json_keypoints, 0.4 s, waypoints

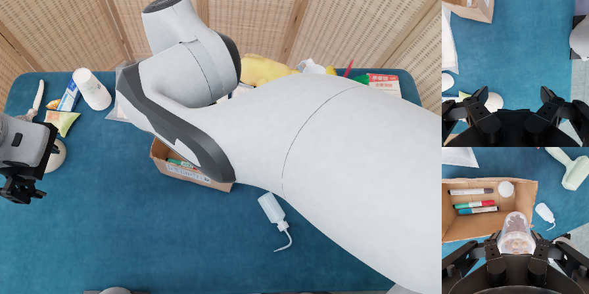R 396 10 229, -31 -21 -93, -24 -93 29, 48. L 306 346 274, 0 1 -100, -100 7 0, 85. Camera 147 -11 853, 36 0 -93, 3 -100 1
{"right": {"points": [432.5, 35.2, 340.8, 404.1, 41.9, 219.5, 387.4, -21.4, 239.1]}, "left": {"points": [306.4, 345.0, 393.9, 253.8, 349.2, 274.1, 358.5, 342.1, 273.8]}}

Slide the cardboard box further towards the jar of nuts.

{"right": {"points": [426.4, 32.0, 267.6, 392.7, 19.8, 152.2, 385.8, -6.4, 160.4]}, "left": {"points": [307.3, 345.2, 394.6, 255.2, 349.2, 274.6, 359.7, 342.4, 274.7]}}
